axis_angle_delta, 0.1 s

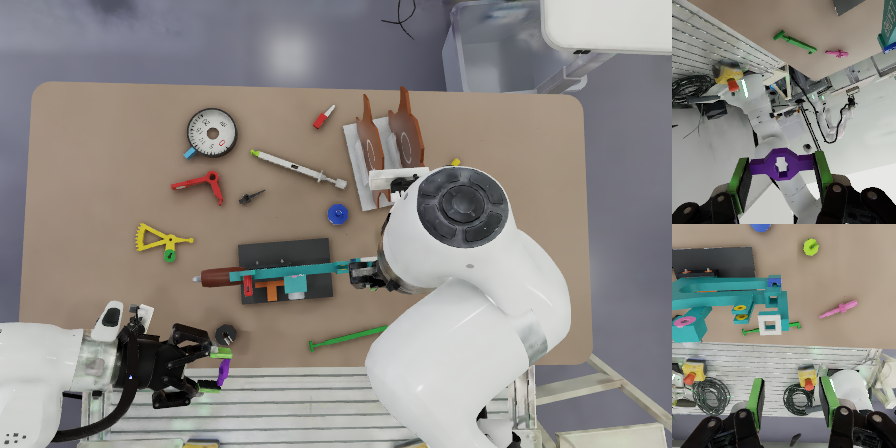R 452 -116 332, -20 -2 -98, 9 -100 0, 48. L 297 153 189, -18 -89 -42, 91 -31 27, 53. Camera 476 10 1020, 8 -6 -99, 0 -100 6

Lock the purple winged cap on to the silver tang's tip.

right position: 0.0 0.0 0.0; gripper: 4.9
left position: 0.4 2.9 0.1; rotation: -0.79 0.49 0.38 4.6; gripper: 1.4
